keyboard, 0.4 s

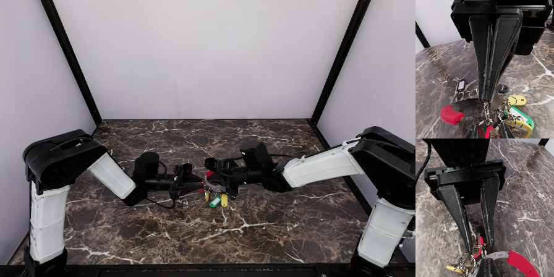R 10 563 441, -84 48 24, 15 -22 96, 2. L -29 585 443, 98 19 11, 6 22 -97, 19. Camera 656, 0 65 76, 100 0 0

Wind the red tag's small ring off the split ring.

R> a1 x2 L> k1 x1
